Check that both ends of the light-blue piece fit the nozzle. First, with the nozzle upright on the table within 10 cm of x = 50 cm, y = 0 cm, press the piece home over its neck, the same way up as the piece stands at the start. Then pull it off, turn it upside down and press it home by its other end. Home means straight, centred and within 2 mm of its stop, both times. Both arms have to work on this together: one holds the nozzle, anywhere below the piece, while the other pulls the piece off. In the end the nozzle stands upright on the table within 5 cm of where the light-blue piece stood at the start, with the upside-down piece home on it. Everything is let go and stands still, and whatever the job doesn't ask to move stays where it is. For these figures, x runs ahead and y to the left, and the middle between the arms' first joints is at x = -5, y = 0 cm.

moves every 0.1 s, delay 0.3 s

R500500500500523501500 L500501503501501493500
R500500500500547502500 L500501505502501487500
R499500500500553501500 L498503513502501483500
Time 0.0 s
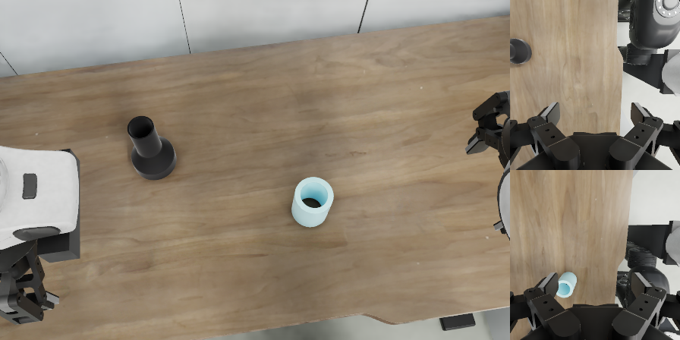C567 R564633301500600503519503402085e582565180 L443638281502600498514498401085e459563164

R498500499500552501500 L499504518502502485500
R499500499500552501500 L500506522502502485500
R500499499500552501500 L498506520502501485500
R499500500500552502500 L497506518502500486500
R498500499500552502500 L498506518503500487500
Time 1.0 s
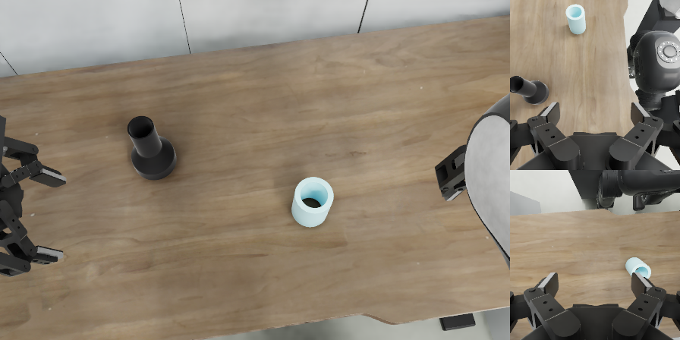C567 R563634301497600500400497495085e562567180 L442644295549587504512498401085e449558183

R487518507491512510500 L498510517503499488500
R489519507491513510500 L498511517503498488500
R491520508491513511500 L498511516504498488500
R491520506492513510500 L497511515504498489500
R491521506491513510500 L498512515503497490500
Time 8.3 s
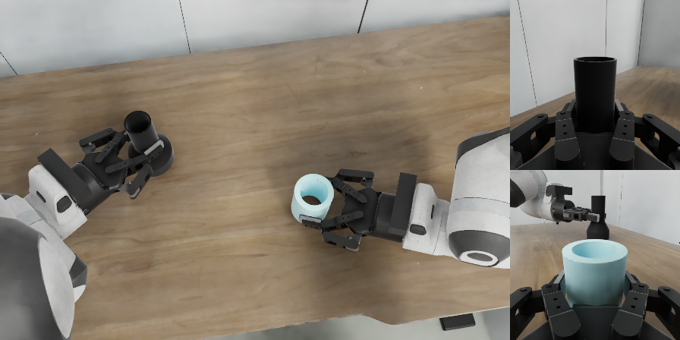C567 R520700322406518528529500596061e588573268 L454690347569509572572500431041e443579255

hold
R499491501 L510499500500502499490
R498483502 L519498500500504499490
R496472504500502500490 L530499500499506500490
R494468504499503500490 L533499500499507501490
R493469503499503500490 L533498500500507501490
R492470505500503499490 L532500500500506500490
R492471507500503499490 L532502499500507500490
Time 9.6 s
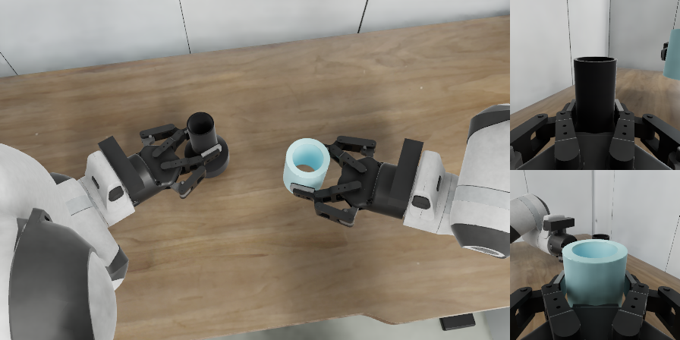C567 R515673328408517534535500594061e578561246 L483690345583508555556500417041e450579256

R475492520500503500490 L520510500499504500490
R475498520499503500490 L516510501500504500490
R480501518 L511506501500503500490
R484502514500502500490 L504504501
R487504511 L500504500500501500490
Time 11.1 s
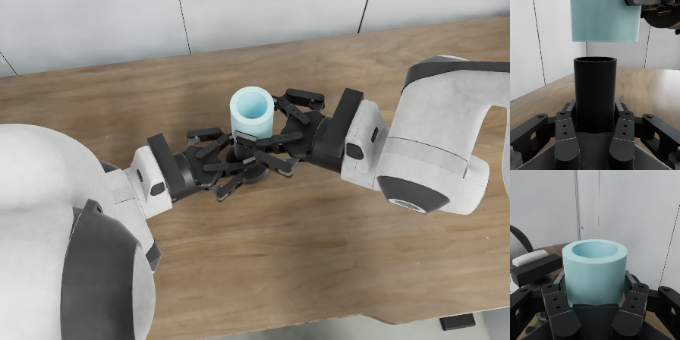C567 R495667344411517542542500591061e573562250 L498695344589508545545500411041e454584261

L500503500
L500503500
L500503500
L500503500
L500503500
L500503500
L500503500
L500503500
L500503500
L500503500
L500503500
R499504501 L500503500
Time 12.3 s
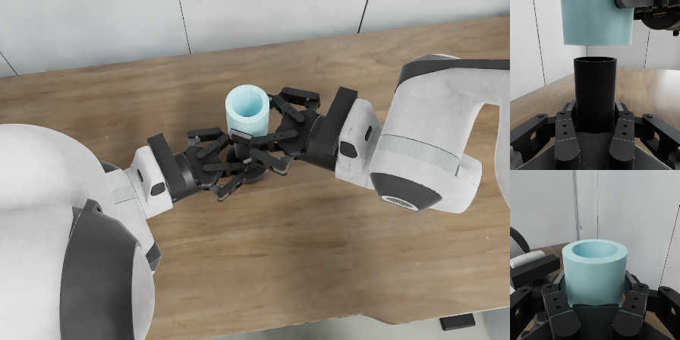C567 R494668345411518542543500590061e573563252 L498695344589508545545500411041e454584261

R498508501 L500503500
R498511501 L500503500
R499511500 L500503500
R500513500 L500503500
R500515500 L500503500
R500510501 L500503500
R500507501 L500503500
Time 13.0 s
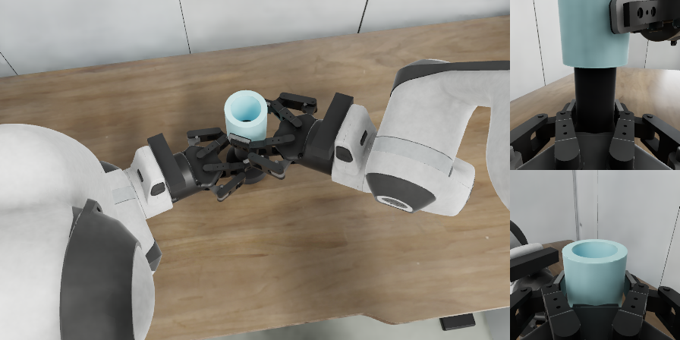C567 R493674345411518542543500590061e574565256 L498695344589508545545500411041e454584261

R500506500 L500503500
R500509500 L500503500
R500508500 L500503500
R500505500 L500503500
R500505500e506504507 L500503500
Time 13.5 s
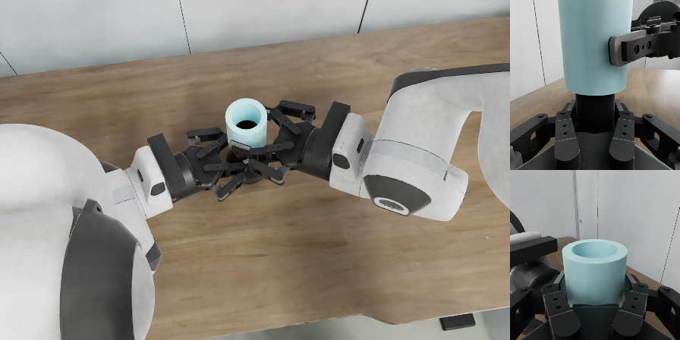C567 R493679345411518542543500590061e575568261 L498695345589508545545500411041e454584261

R500508500e507505509 L500503500
R500508500 L500503500
R500506500 L500503500
R500503499 L500503499
R500503499 L501503499
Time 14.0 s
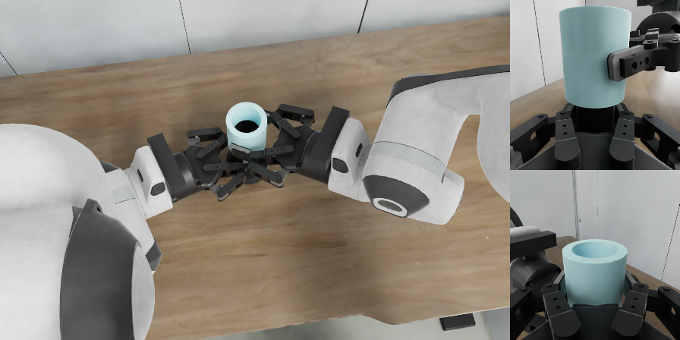C567 R493682345411516542543500590061e576570264 L498695345589508545545500411041e454584261

R500503499 L501503499
R500503499 L500503499
R500503499 L500503499
R500503499 L501503499
R500503499 L501503499
R500503499 L500503499
R500503499 L500503499
R500503499 L501503499
R500503499 L501503499
R500503499 L500503499
R500497499 L500503499
R500490499 L501503499
R500477499 L500503499
R499465499 L500503499
R500467499 L499503499
R501476498 L500503498
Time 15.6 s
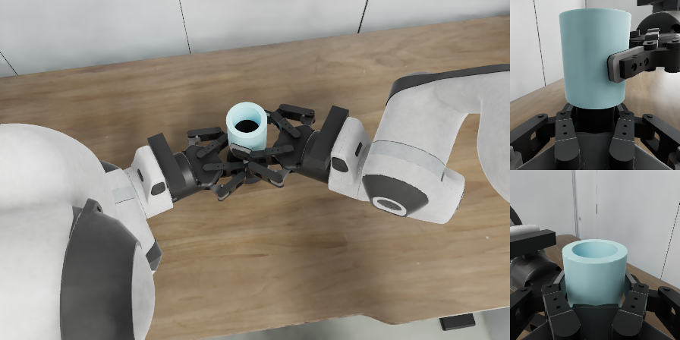C567 R493679345411518542543500590061e575568261 L499695345589508545545500411041e454584261

R501484499507500497490 L500503498
R501486499515500493490 L500503498
R500489498517501492490 L500503498
R500492498517500493490 L500503499
R501496499528500489490 L500503498
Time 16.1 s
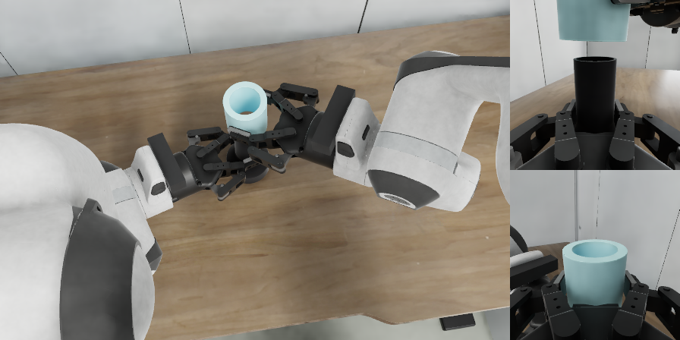C567 R493665346412517544542487590061e573563251 L498695345589508545545500411041e454584261

R501499500524500490490 L500503499
R501501498526501489490 L500503499
R500498499522500490490 L500503499
R501499500526501490490 L500503499
R501499499523499491490 L500503499
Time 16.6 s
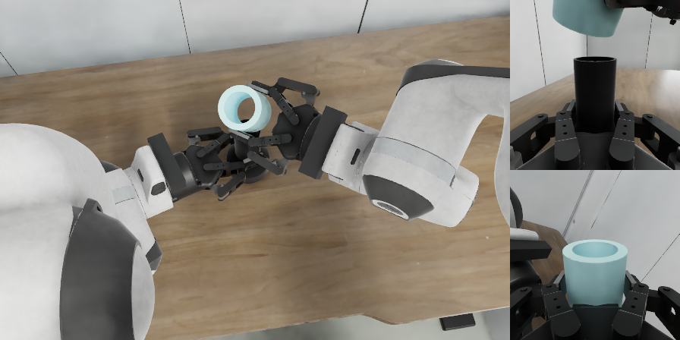C567 R493664345415515551534442574061e572561247 L498695345589508545545500411041e454584261

R502500500527501490490 L500503498
R501500499522500491490 L500503498
R500500499526501489490 L500503498
R500499499522500490490 L500503498
R501500500529500489490 L500503498
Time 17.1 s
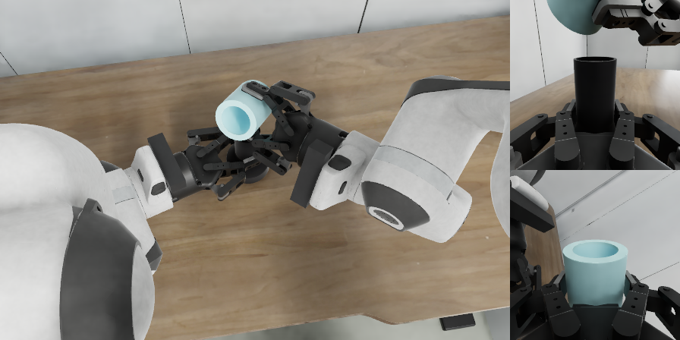C567 R493663345418508557520411541061e572562248 L498695345589508545545500411041e454584261

R500500499544499482490 L500503499
R501500500550500480490 L500503499
R501501499550500479490 L500503499
R500499498533500486490 L500503499
R500499499535500486490 L500503499
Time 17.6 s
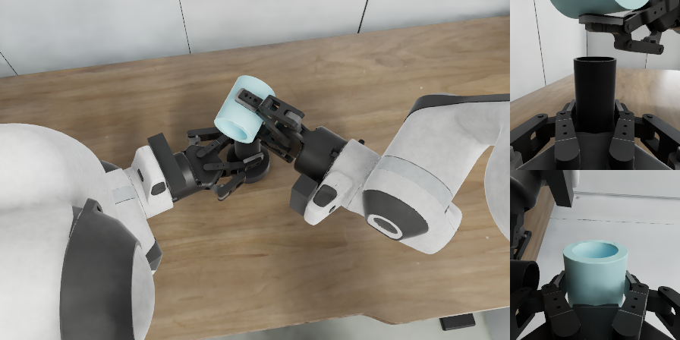C567 R493663346418496558490403479061e572564253 L498695345589508545545500411041e454584261

R499499498545499481490 L500503499
R500501499549499479490 L500503499
R501501499549499479490 L500503499
R499498498549499479490 L500503499
R499499498526499489490 L500503499
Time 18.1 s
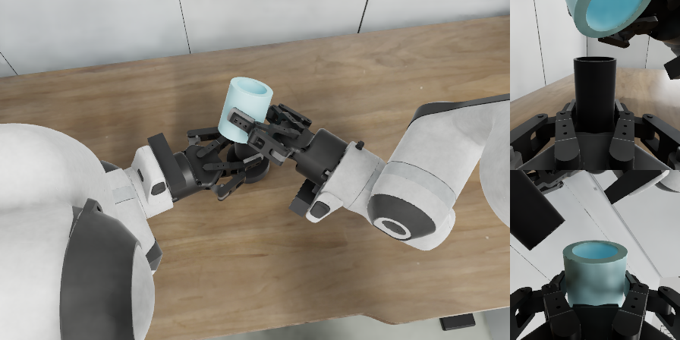C567 R493663345415485550461455420061e573567260 L498695345589508545545500411041e454584261

R500501499504499499490 L500503499
R500500498 L500503498
L500503499
L500503499
L500503499
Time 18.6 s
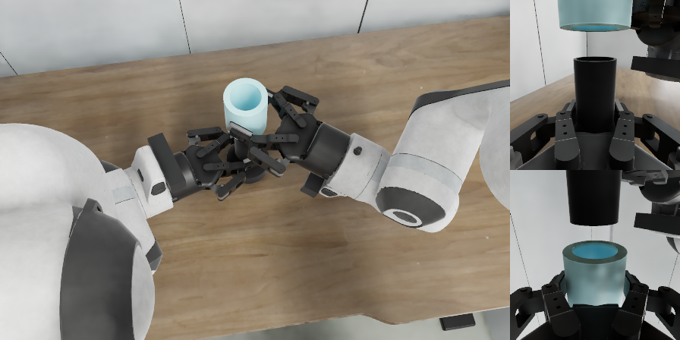C567 R493663345411483543457499410061e573570264 L498695345589508545545500411041e454584261

L500503499
L500503499
L500503499
L500503499
L500503498
L500503499
L500503499
R500505500 L500503499
R500511500 L500503499
R500515501 L500503499
R499514502 L500503499
R499511501 L500503499
R499511500 L500503499
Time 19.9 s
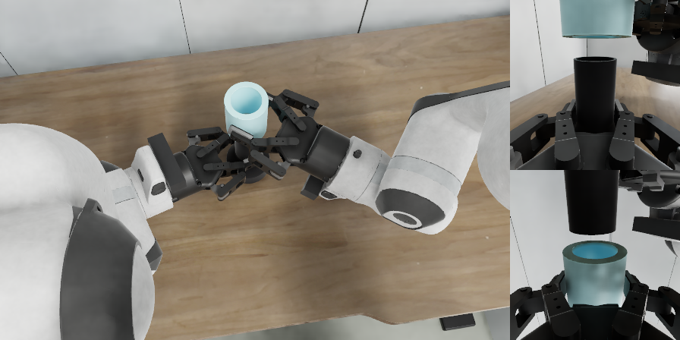C567 R493666345411483542457499410061e573571265 L498695345589508545545500411041e454584261

R500514500 L500503499
R499518500 L500503499
R499519500 L500503499
R499518500 L500503499
R499513500 L500503499
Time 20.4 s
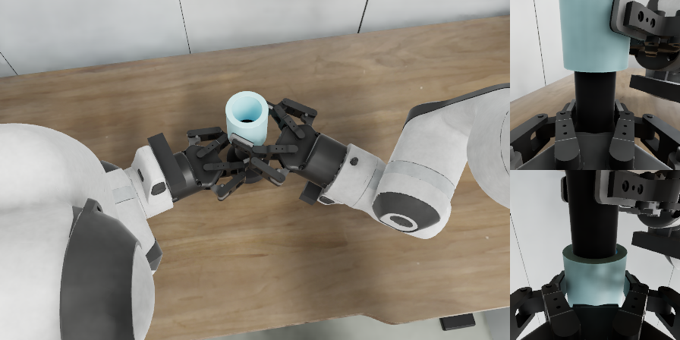C567 R493674345411483543457499410061e574576272 L498695345589508545545500411041e454584261

R499508500 L500503499
R499507500 L500503499
R499508500 L500503499
R499507500 L500503499
R499503500 L500503499
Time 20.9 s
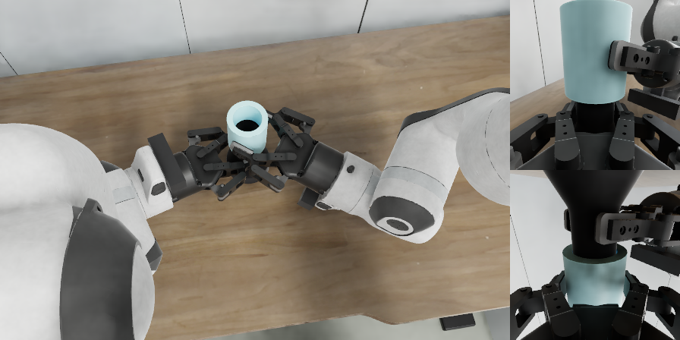C567 R493679345411482542457499410061e574580276 L498695345589508545545500411041e454584261

R499503500 L500503499
R499503500 L500503499
R499502500 L500502499499500501540
R499501500 L500501499499500501540
L500502499499500501540
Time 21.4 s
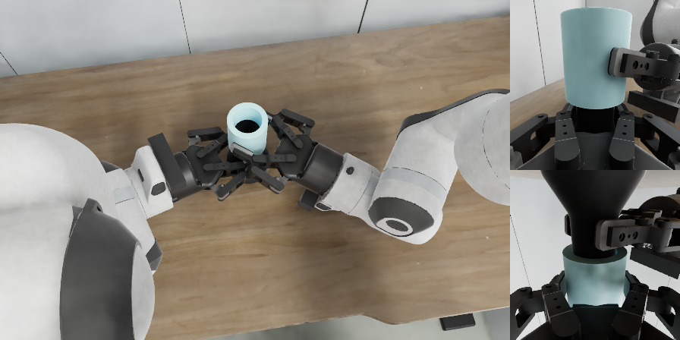C567 R493680345411482542457499410061e574581277 L498695345589508545545500411041e454584261

L500497500501500499536
L493496498501500499527
L486496495501500499518
L476497487500500500508
L471496483
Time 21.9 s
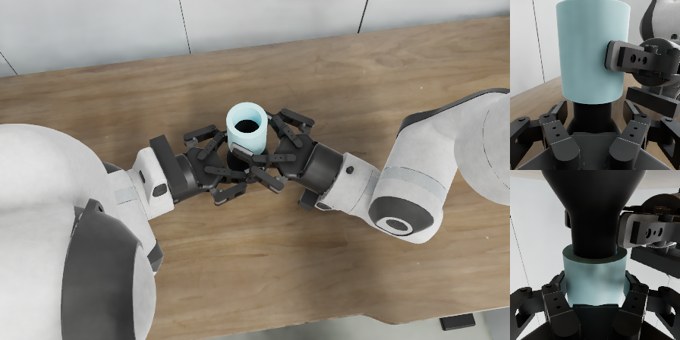C567 R493680345411482542457499410061e574581277 L498696344589509545545500411077e453584261

L478495486
R500498500 L482493490
R500495500 L486493491
R500493500 L483492490
R500493500 L489494493
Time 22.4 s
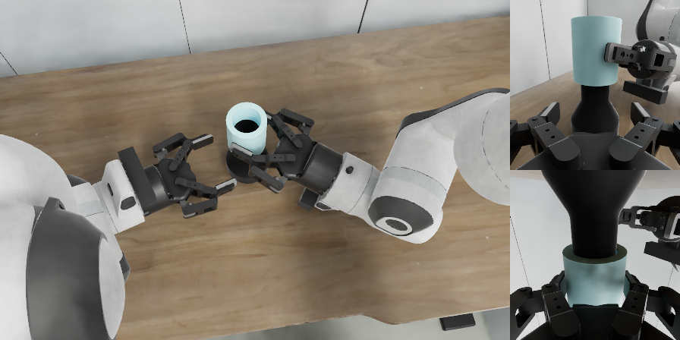C567 R493680345411483542457499410061e574581277 L486696339589509545545499411085e449582259

R500491501 L494495496
R501491501 L495495496
R501489501 L492494495
R501491500 L491493495
R500492500 L494494496
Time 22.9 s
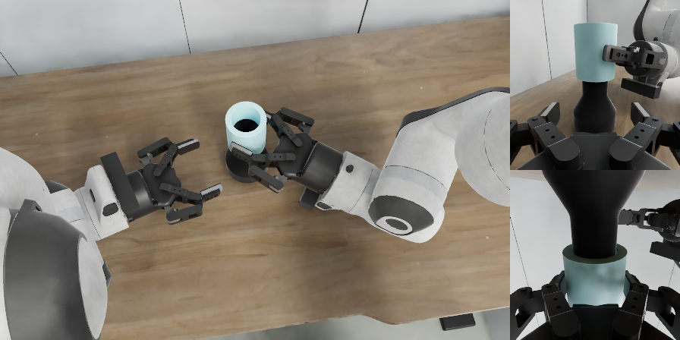C567 R493679345411484542457499410061e573579275 L481694336589509545545500411085e447581258

R500492500 L494495496
R500491501 L494495496
R501491501 L494495496
R501493501 L497495498
R501495500 L499496499
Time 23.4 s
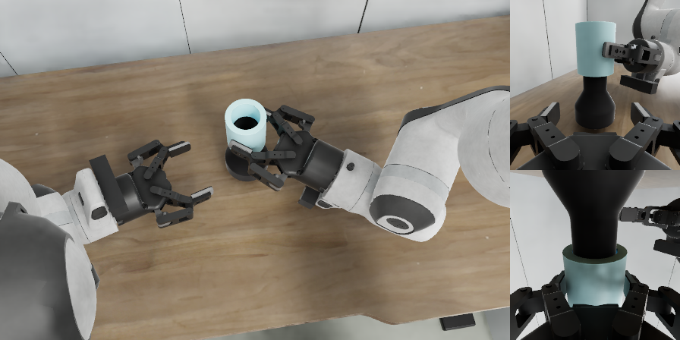C567 R493677345411484542457499410061e573578274 L477693334589509545545500411085e446580257

R501495500 L500497500
R500495501 L500497500
R500496501 L500497500
L500498500
hold
hold
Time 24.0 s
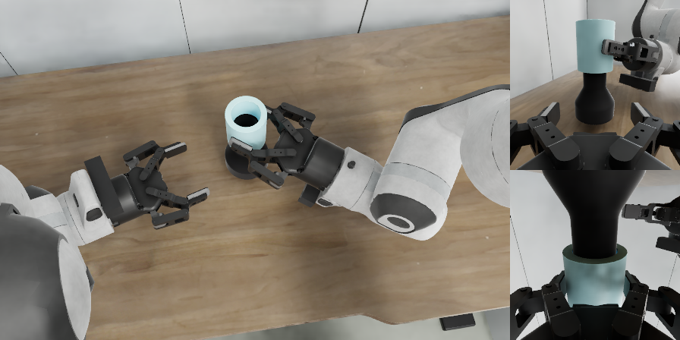C567 R493675345411483542457499410061e574577273 L476692333589509545545500411085e445580256

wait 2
R506498495500499500490
R512497490
R523496483501497500490
R528495479501496500490
R524497483500496500490
R522498482500497500490
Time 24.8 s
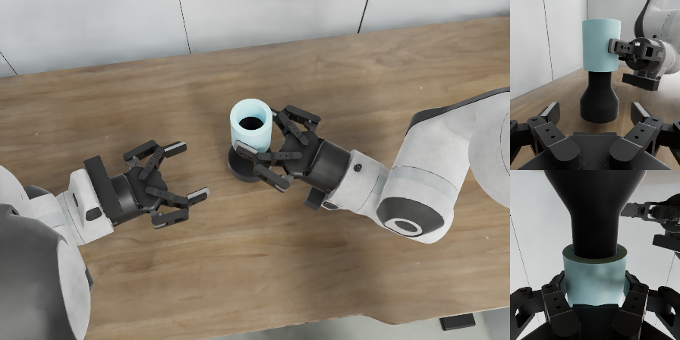C567 R496674342411483541458499409061e575576272 L476692333589509545545500411085e445579256

R523500480500496500490
R523500482500497500490
R524502484500497500490
R518504484501496499490
R518505484501497500490
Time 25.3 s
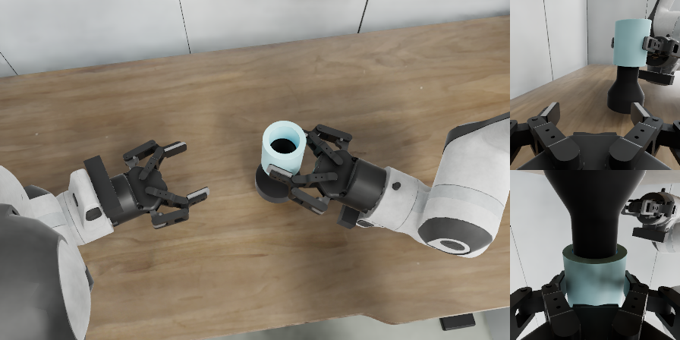C567 R510674331408482536464499407061e580573268 L476692333589509545545500411085e445579256

R515503490500498500490
R510506492
R507507494500498500490
R507507494
R506506496
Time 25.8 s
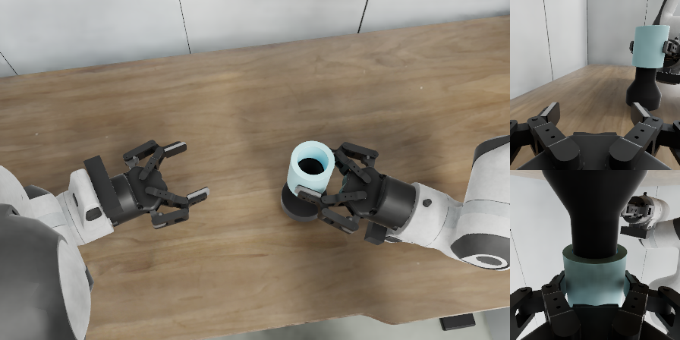C567 R518676325407483532468499405061e584573268 L476692333589509545545500411085e445579256

R505504497501498499490
R503503497
R503505498
R502508498
R502507498
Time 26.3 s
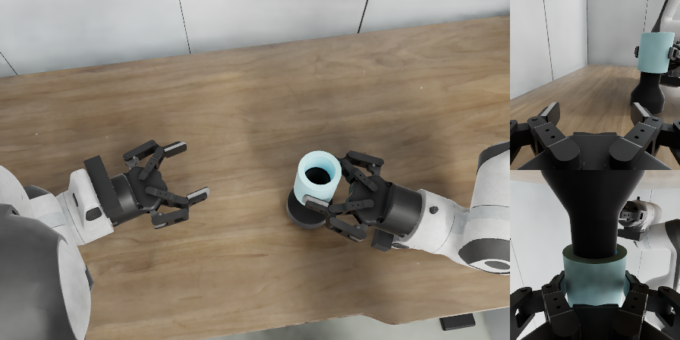C567 R521678322406483530470500405061e586575270 L476692333589509545545500411085e445579256

R502503500
R501502500
hold
hold
hold
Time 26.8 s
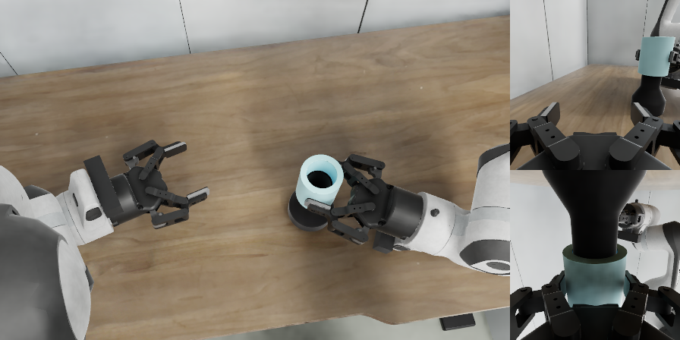C567 R521680322406483529470500404061e586576271 L476692333589509545545500411085e445579256

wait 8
R501501500500500500524
R501500500500500500524
R500500500500500500524
R499498500500499501518
R506496498500499501509
R515496496
R524493494
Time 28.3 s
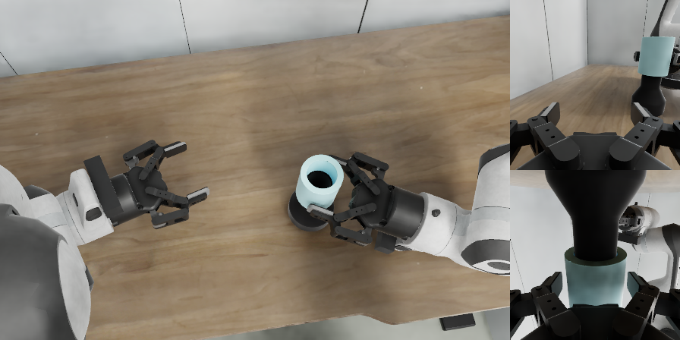C567 R522681322406484529470500405080e587576271 L476692333589509545545500411085e445579256

R524491492
R520491493
R512493495
R508492497
R507491497
